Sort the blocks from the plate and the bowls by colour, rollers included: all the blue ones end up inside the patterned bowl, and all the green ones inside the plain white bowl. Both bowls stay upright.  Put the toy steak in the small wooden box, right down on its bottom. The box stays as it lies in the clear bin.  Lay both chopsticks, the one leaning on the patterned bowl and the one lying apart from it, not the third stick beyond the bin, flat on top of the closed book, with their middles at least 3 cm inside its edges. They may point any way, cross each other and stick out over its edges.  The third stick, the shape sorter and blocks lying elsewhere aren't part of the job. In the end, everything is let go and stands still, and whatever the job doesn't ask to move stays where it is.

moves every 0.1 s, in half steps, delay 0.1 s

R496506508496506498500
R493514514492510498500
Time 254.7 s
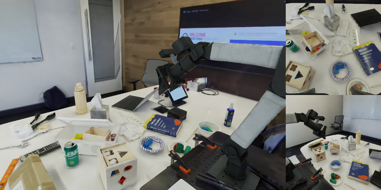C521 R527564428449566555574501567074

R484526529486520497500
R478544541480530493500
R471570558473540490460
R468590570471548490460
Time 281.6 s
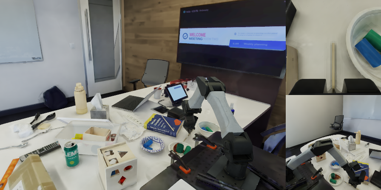C521 R588660495536581547580499440003

R467374518506488500497
R447360511504478500497
R427378511500468500497
R419402511496464498497
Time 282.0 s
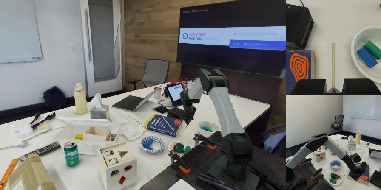C521 R581642497532580552584502446003

R408450528494448498497
R398484540492432496497
R391520557494418496497
R384560567494410494497
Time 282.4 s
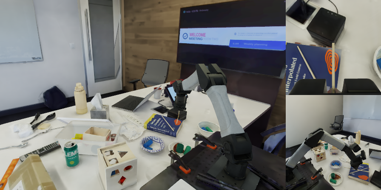C521 R564629503515579559596503471003

R397592554492420493497
R410602542490432493497
R437590524492450493497
R455574523496464494497
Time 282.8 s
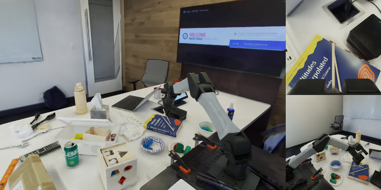C521 R546637514491579561599503510003

R479564513498478494497
R493562510500488496497
R504562502498496494497
R508562502
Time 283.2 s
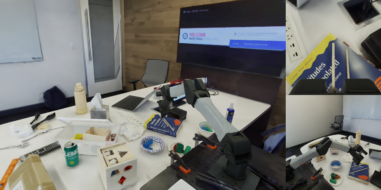C521 R541643516485580559597502523003

R508554506
R507546510
R507534514
R505528516
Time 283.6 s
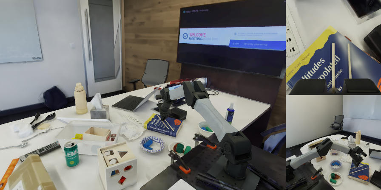C521 R541648514485582556597502523003

R505524516506502500524
R505524516506502500524
R505526516506502498521
R507526514
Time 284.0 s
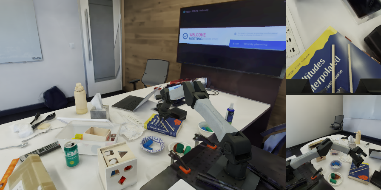C521 R541648515485581557597502523028

R507524510
R506516506
R506504506
R504498508
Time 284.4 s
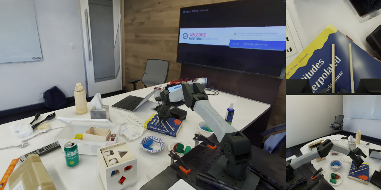C521 R541651516485581557597501524028

R504500504
R504500502
hold
hold
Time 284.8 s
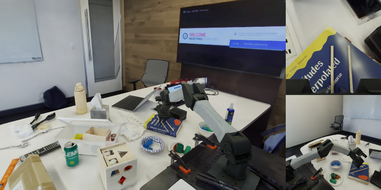C521 R541651516486580559597500523028

hold
R502490498
R500480498
R504460498
R510442495
R537432488492502500500
R563420480488502501500
R606412467484506501500
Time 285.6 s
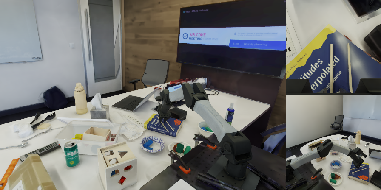C521 R542650515487581557597500523028

R640416457480510501500
R659436446476510501510
R661454440474510504510
R652474431470508506506
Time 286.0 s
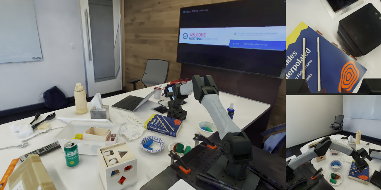C521 R565641512491586551599501516035

R644486425470506508500
R638486425471506510500
R636482426473508512500
R620476433477508511500
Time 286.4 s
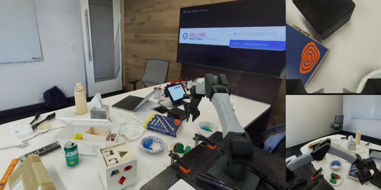C521 R595644502493592538600505506038

R607472443483508513500
R580476457487504513500
R558484462487502513500
R532502470489500511500
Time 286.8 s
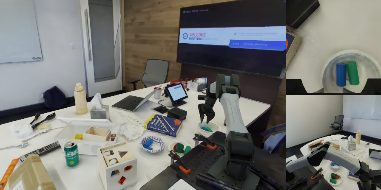C521 R614640497493594534600508499038

R516522471489502511500
R498534474489500509500
R489534481491500509500
R485524489492498506500
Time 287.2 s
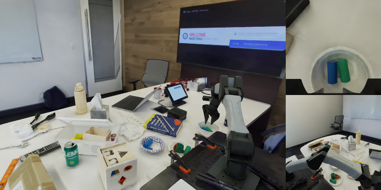C521 R617643495492595531599510497038

R488514495496498506500
R490502499
R492498496
R492496496
